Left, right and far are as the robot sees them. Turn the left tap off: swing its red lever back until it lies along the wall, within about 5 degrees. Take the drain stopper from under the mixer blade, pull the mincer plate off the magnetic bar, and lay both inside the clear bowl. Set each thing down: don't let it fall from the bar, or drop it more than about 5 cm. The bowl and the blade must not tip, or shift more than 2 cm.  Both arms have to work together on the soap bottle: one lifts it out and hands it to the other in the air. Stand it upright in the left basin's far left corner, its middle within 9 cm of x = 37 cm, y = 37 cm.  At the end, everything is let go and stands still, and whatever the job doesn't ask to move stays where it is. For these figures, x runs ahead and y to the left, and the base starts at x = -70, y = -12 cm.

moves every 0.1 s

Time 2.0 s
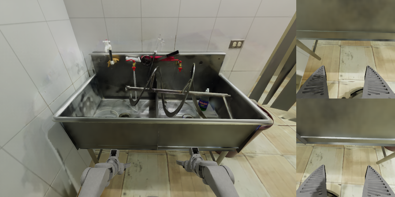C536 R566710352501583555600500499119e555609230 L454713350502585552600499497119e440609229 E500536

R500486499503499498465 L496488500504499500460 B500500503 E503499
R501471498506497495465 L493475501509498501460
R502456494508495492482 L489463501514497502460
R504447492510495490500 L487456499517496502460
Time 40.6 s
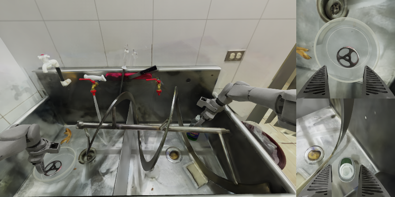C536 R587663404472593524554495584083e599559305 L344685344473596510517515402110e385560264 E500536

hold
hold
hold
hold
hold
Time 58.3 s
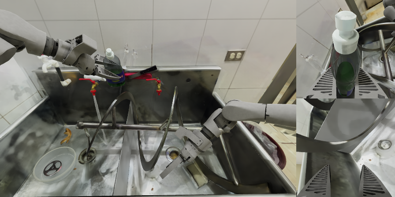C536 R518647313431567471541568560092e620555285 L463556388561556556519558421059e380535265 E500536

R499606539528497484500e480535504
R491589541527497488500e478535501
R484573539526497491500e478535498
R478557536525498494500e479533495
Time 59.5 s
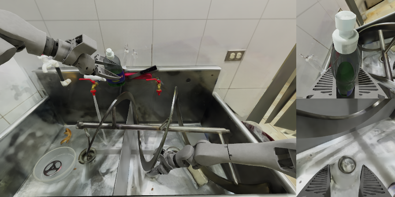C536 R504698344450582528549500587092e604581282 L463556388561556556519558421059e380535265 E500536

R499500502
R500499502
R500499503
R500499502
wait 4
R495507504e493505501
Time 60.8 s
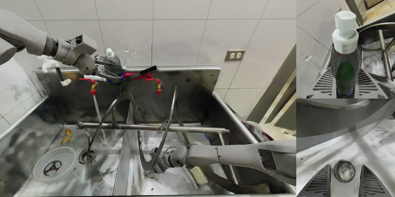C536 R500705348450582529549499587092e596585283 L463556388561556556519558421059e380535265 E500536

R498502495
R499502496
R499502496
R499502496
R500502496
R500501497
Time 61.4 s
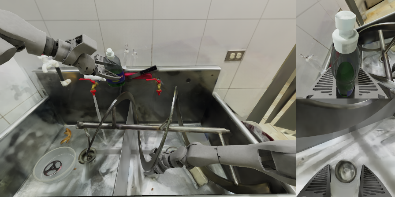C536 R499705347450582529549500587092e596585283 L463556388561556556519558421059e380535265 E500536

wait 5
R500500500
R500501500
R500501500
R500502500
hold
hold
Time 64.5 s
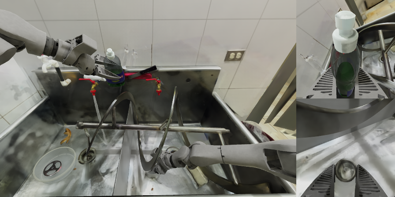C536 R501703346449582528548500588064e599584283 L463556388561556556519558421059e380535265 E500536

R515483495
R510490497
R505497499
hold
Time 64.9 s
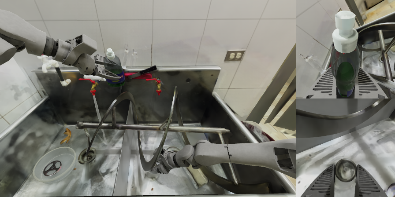C536 R504699344449582528548500587064e604581282 L463556388561556556519558421059e380535265 E500536

hold
hold
hold
R502498499499500499490e501497502
R509492497496499498490e505490507
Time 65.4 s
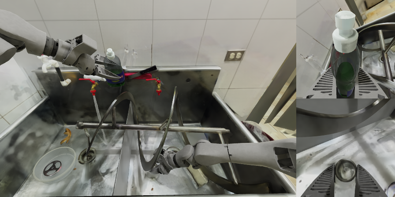C536 R505698343450583526549501587064e605579283 L463556388561556556519558421059e380535265 E500536

R519483494491498498490e512480511
R527471489487498499490e518469514
R533458483484499499490e523460515
R534442477481499500490e525453513
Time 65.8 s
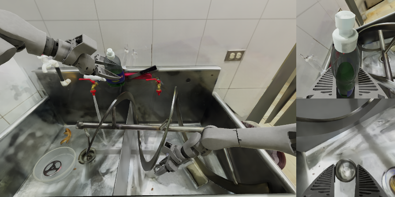C536 R514690336451587510547517587064e610570287 L463556388561556556519558421059e380535265 E500536

R531425469478500502490e526448509
R524410460476501505490e526446502
R515397453475502508490e525447495
R505388448476502511490e523451488
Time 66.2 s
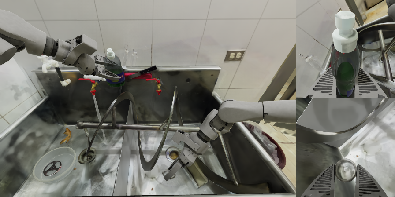C536 R523657316445581478545550574064e620550288 L463556388561556556519558421059e380535265 E500536

R496382447477502513490e521457483
R491382449478501514490e517464481
R490390454481500514490e514472481
R490404460485500513490e511479481
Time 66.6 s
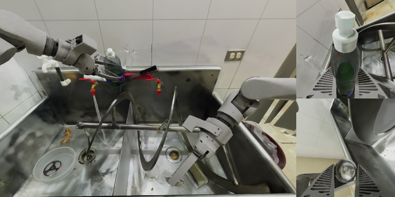C536 R519607291430555454531581550064e628535281 L463556388561556556519558421059e380535266 E500536

R493426470489500511490e508486484
R496454483494500507490e505492490
R498480494498500503490e502496496
R500494499
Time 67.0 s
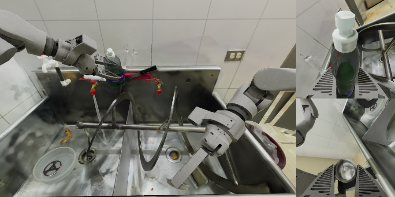C536 R518591284426546450525587543064e630532277 L463556388561556556519558421059e380535266 E500536

R500498500
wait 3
B501503502
B502508504
B503513506
B503517506
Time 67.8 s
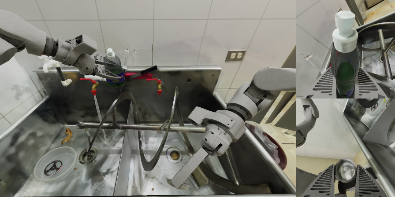C536 R518591284426545450524587543064e630532277 L463556388561556556519558421059e380535266 E500536

B503520507
B503521507
B504522507
B504522507
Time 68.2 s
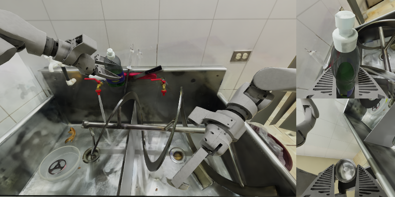C536 R517592284426545450524587543064e628533276 L462557387561556556519558421058e379536265 E500536

B504522506
B504522506
B504522507
B504522507
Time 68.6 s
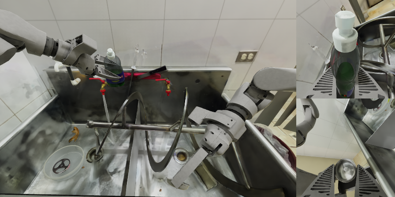C536 R522595286426545450524587543064e634536279 L467560390561556556520558421058e384540267 E500536

B504522507
B504522507
B504522507
B504522507
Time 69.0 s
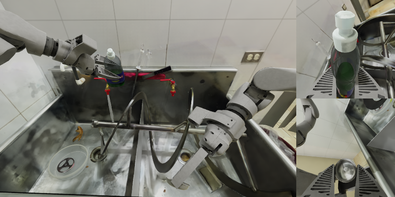C537 R518595279428545448523587543064e630536275 L461560382560556557521558421058e380540257 E500536

B504522506
B503522506
B503522507
B503522507
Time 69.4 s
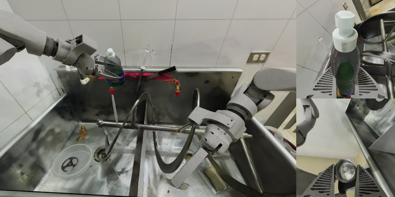C536 R519593283427545449524587543064e631534277 L464558387561556556520558421058e382538263 E500536

B504523507
B504523507
B504523507
B504522507
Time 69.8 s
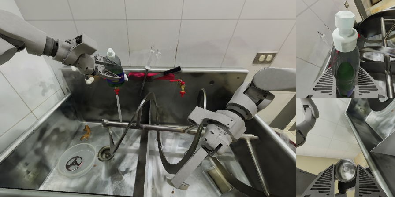C536 R516591282426545450524587543064e628532275 L461556386561556556519558421058e378535263 E500536

B504522507
B504522507
B504522506
B504522506
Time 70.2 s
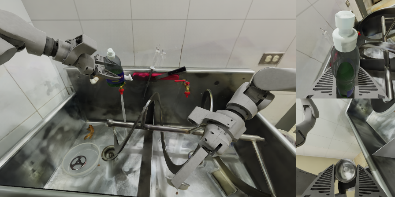C535 R516592287426545450524587543064e628533280 L462557391561556556519558421058e378537269 E500536

B504522507
B504522507
B504522507
B504522507
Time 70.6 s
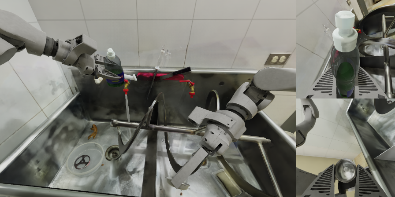C537 R519595277426545450525587543064e631536269 L465560381562556556519558421058e381539259 E500536

B504522507
B504522507
B504522506
B504522507
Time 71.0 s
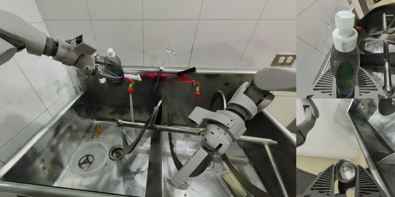C536 R517593282427545449524587543064e629534275 L462558385561556556520558421058e379537262 E500536

B504522507
B504522507
B504522507
B504522507
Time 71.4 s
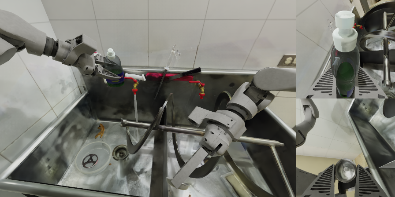C536 R519596279427545448524587543064e631537274 L462561382560556557521558421058e381540257 E500536

B504522506
B504522506
B504522507
B504522507
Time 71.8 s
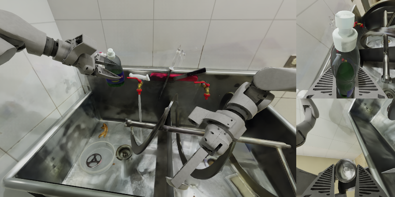C536 R520592280426545450524587543064e631533273 L465557384561556556519558421058e382536261 E500536

B504522507
B504522507
B504522507
B504522507
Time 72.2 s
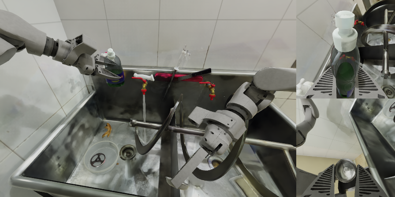C536 R520594283427545449524587543064e632535276 L465559386561556556520558421058e383539263 E500536

B504522506
B504522507
B504522507
B504522507
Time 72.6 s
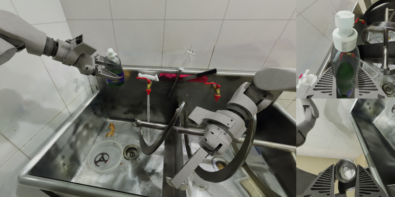C535 R519592283427545449524587543064e631533277 L463557386560556557521558421058e381536262 E500536

B504522507
B504522506
B504522506
B504522507
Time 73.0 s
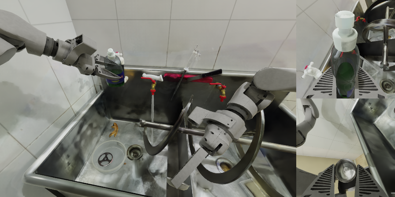C537 R516596280426545450524587543064e628537272 L462561384561556556519558421058e378540262 E500536

B503517505
B502512503
B502507502
hold
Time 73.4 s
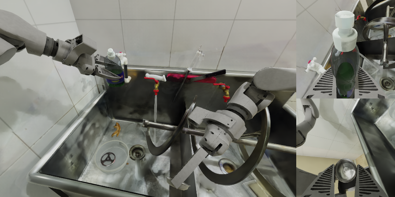C536 R522595283426545450524587543064e634536276 L468560387561556556519558421058e384540264 E500536

hold
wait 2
L502511505498499497490e501506503
L507540517491496487490e505522510
L512580528482491475490e511542516
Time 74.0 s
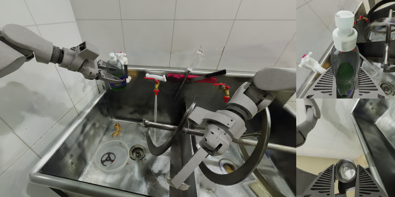C536 R522595283426545450524587543064e634536276 L469570392565553554529549418058e386545266 E500536

L515616529476486470490e517556516
L516637519473483471490e521561511
L515631504475484477490e522554506
L512591496483489486490e517537501
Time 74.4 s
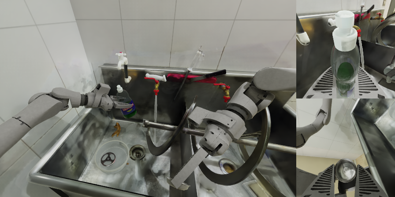C536 R522595283426545450524587543064e634536276 L474619398571547553557506418058e392564270 E500536

L507539496493496494490e508517500
L504506499
L502498500
L502498499
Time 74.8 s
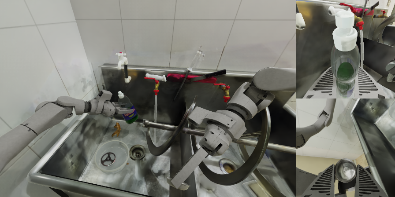C536 R522595283426545450524587543064e634536276 L475625397571547553559501419058e395568271 E500536

L502498499
L502498499
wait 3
L498502506500498499490e502502502
L491512521500493499490e507508506
L482527541499485499490e514514513
L476541554498480500490e522519520
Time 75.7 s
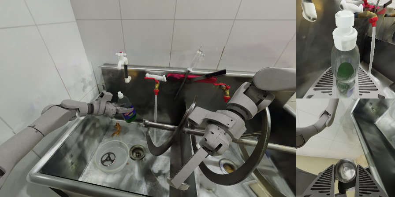C536 R522595283426545450524587543064e634536276 L471630405566546559567500426058e397571273 E500536

L474553557497477501490e529522525
L476562554496476502490e535522528
L482567544495477504490e540519530
L489565533494479506490e541515529
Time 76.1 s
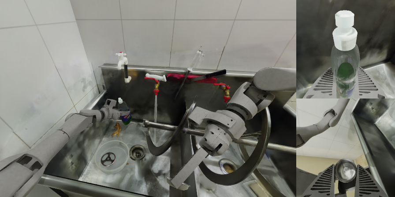C536 R522595283426545450524587543064e634536276 L460656425542552574587499452058e410579283 E500536

L496558523494483507490e541510527
L500547514495487508490e537506524
L502534508497490507490e529503518
L502518505498494505490e518501511
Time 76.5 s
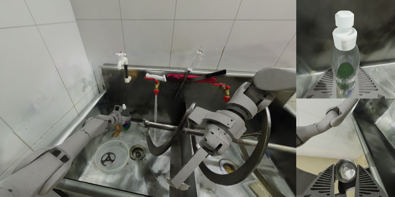C536 R522595283426545450524587543064e634536276 L459678431520561576595506471058e424583292 E500536

L501505503499498502490e508500505
L499499502
L497500501
L497500500
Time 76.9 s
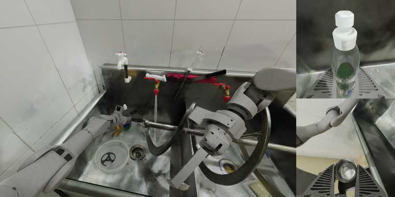C536 R522595283426545450524587543064e634536276 L460678431519562576596506472058e426583293 E500536

L497499501
L497499501
L498499501
hold
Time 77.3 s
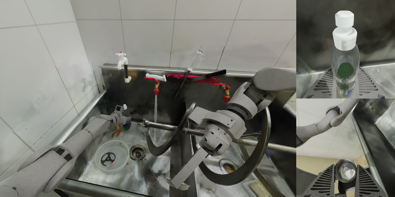C536 R522595283426545450524587543064e634536276 L459678432518562576596507472058e426583293 E500536

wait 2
L499501500
hold
L500501500
L501501501
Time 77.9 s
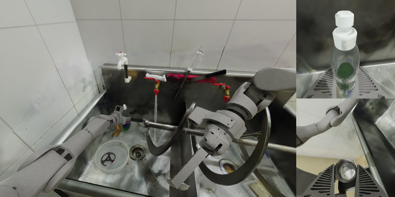C536 R522595283426545450524587543064e634536276 L458679431518562576596507472058e426583293 E500536

L501502500
L502502500
L503502500
L503502500
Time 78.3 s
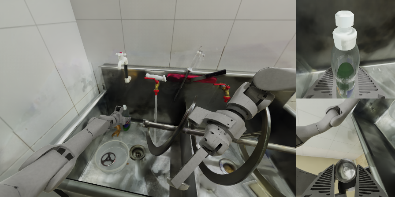C536 R522595283426545450524587543064e634536276 L458680432518562576596507472058e426583294 E500536

L502502500
L502502500
L502502500
L503502500
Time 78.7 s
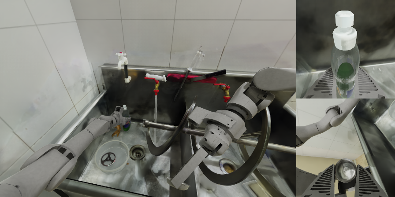C536 R522595283426545450524587543064e634536276 L458680432518562576596507472058e427582294 E500536

L502502500
L502502499
L502502500
L502502499
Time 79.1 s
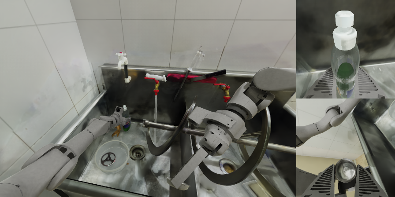C536 R522595283426545450524587543064e634536276 L458681432518562576596507472058e428582295 E500536

L502502499
L502503499
L502504499
L502504499
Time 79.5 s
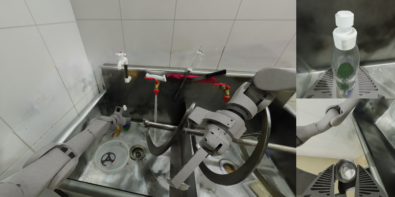C536 R522595283426545450524587543064e634536276 L458681432518562577596507472058e428582295 E500536

L500500500
L500500500
hold
hold
